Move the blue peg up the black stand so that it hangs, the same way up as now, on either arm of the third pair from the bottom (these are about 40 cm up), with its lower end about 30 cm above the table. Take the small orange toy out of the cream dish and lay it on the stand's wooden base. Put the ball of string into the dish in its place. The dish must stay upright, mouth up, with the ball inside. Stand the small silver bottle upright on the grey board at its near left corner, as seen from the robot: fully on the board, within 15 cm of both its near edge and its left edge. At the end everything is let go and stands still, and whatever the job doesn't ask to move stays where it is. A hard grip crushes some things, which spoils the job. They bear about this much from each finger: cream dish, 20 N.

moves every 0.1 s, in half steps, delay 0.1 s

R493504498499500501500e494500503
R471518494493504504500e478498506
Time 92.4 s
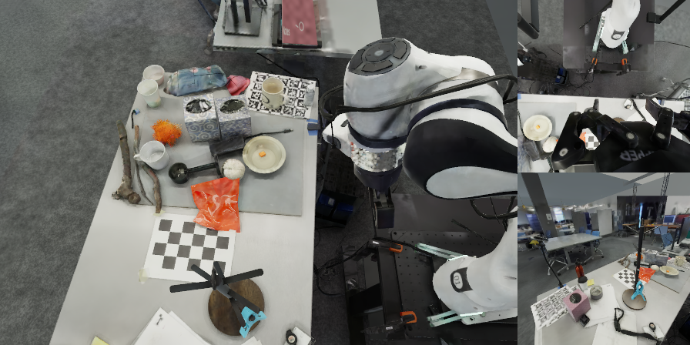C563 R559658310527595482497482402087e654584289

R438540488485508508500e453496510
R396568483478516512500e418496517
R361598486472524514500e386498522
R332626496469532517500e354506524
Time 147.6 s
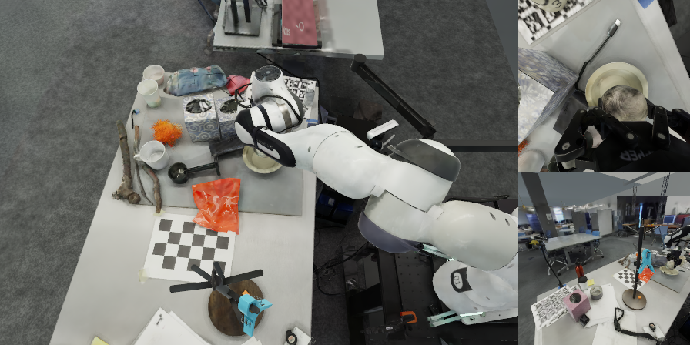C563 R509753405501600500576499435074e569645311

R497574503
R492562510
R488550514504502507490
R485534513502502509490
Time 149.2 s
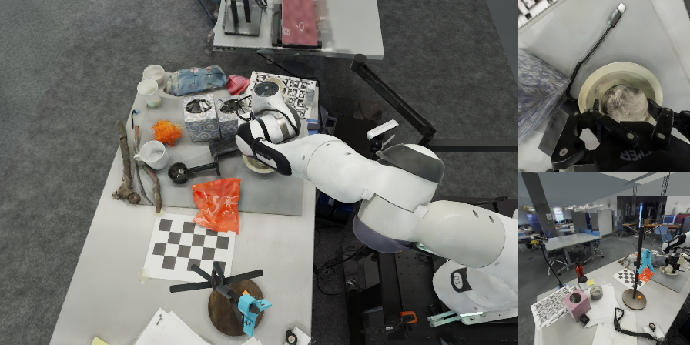C563 R508767405502600500576499435087e568653314

hold
hold
hold
hold
hold
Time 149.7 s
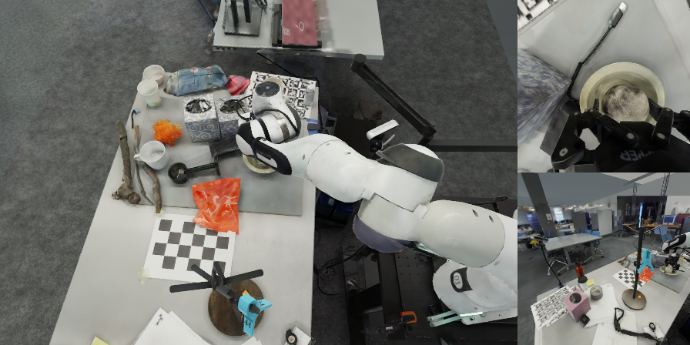C563 R508767405501600500575500434087e568653314

hold
hold
hold
hold
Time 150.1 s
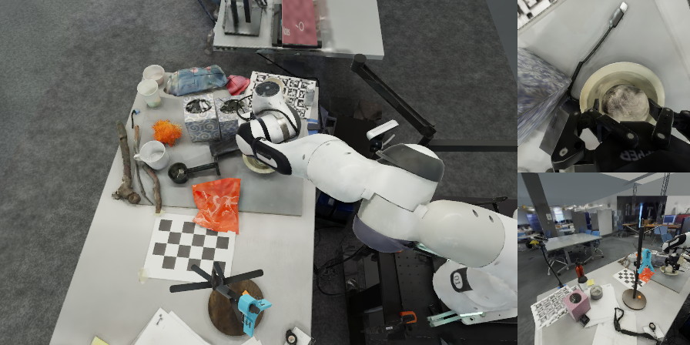C563 R508767405501600500576500435087e568653314

hold
R501476499
R501452499
R504410502
R508370503
R521380505500518506500
R534402505502538511500
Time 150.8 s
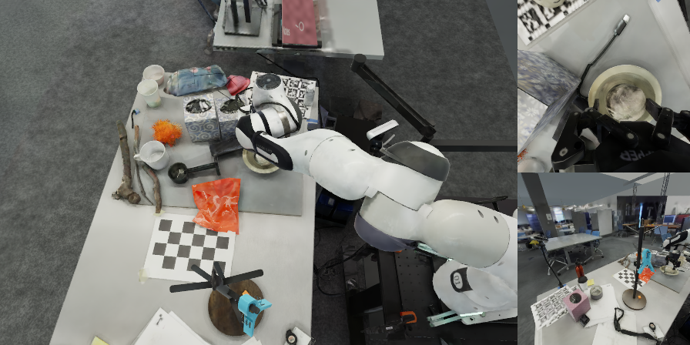C563 R507758408498600503576503435087e569649313

R548442508502556517500
R552470515506566522500
R553486520509570522500
R551490524509572522500
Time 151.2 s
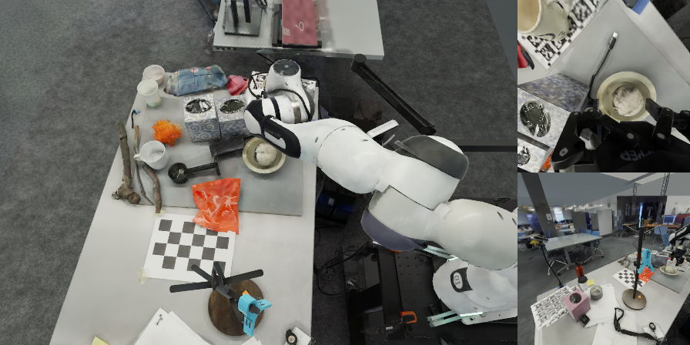C563 R511750413489599507558512419087e570641311

R550486525509574525500
R545480526509574525500
R544478528510574526500
R542476529509572527500
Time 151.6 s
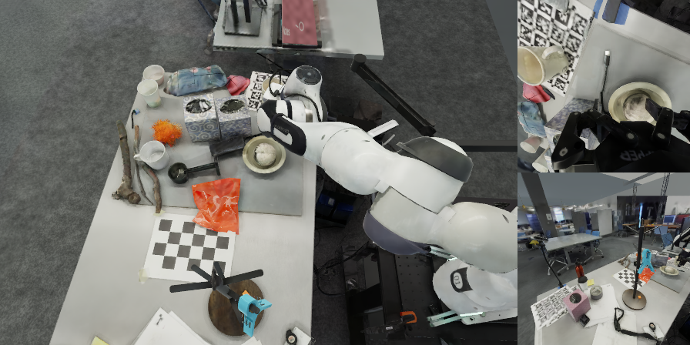C563 R518751420481597518524522406087e570639309

R541476528509572527500
R540476529509572527500
R538478530509572527475
R537478532510572529475
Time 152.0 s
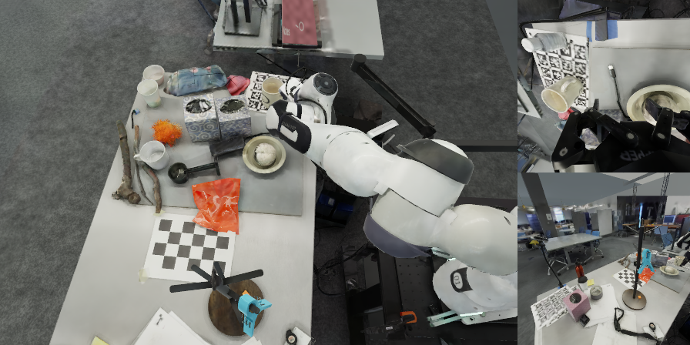C563 R525750427477592532487529405085e570639307

R535482533510570529478
R532486536510570529487
R532490538511570527500
R530492543511570527500
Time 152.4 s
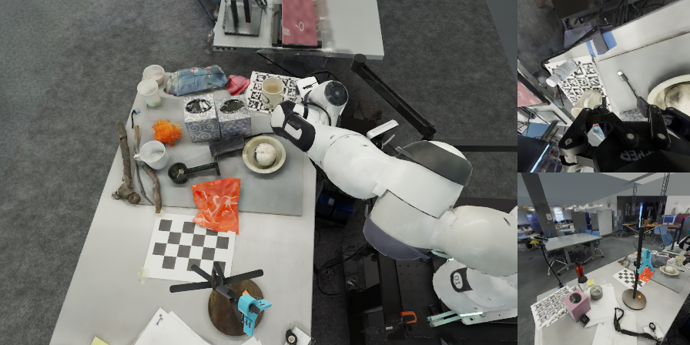C563 R532748433478587545451529418061e569639307

R530494543511570527500
R527494545513570529500
R524492548514570528500
R521490551515568529500
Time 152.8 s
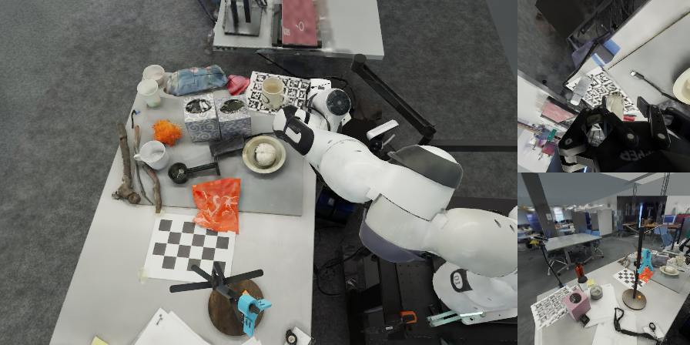C563 R540748439485582555422524443061e568644307

R520488555516568526500
R520488558517568525500
R518486556517566525500
R517488555517562522500
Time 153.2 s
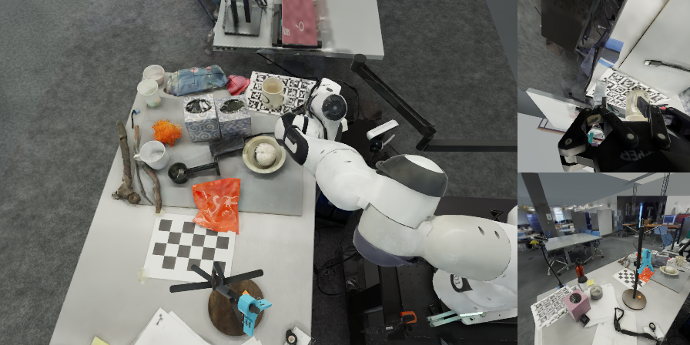C563 R547748446496577563404514476061e566651306

R513490547516554521500
R508494541513548518500
R501496534508540515500
R496496528505532512500
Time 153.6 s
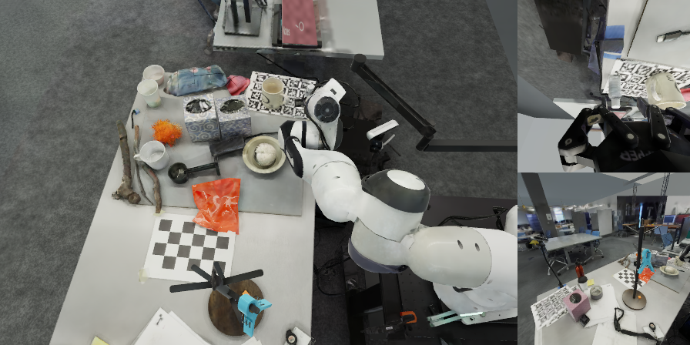C563 R552747452507572569400504505061e564662304

R489494518504520507500e500528500
R484494509501512504500e501512501
R479494503499506501500
R476492503
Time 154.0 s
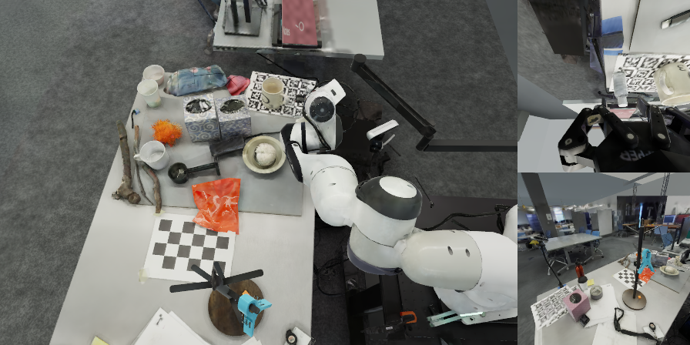C563 R554747455512571570401500516061e564667304

R479490503
R479492503
R483494502
R489498499
